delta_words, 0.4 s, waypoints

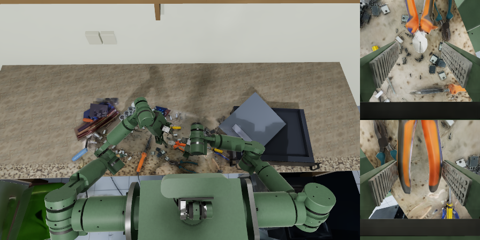R 71 1176 326, -5 100 2, 39 0 92, 61. L -43 1125 373, 31 94 -14, -39 -1 -92, 61. Camera 1283, 2 92 40, 100 -2 0

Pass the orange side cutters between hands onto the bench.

R right 0 tipaway 0 close 40 L right 3 down 8 near 2 tipaway 0 close 1
